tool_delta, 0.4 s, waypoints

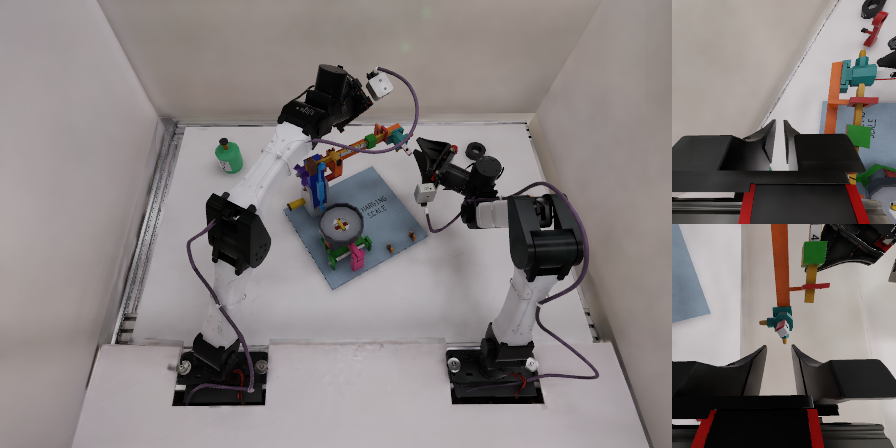R 198 766 660, -85 -2 53, 4 -100 3, 38. L 24 683 715, 46 49 74, 54 50 -67, 15. Camera 950, -1 87 50, 100 1 0

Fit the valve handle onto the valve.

R490506493492482522499 L500500500500500500501
